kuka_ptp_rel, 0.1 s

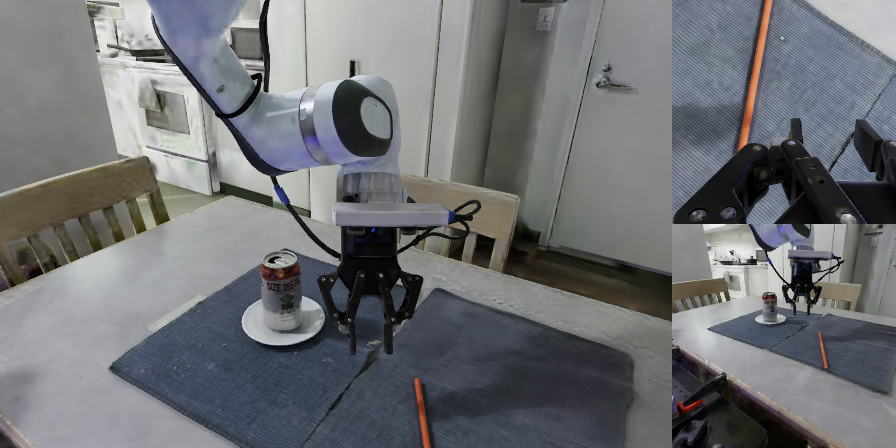R joints 5 33 -13 -105 -14 113 -40, 513 -145 96, -44 -30 -85, -62 78 5, 40. Camera 107 -361 487, 75 50 -43, 55 -83 0

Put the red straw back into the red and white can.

PTP_REL {A1 -0.30, A2 1.74, A3 -0.64, A4 1.67, A5 -0.50, A6 -1.60, A7 0.31}
GRIP(32.6)
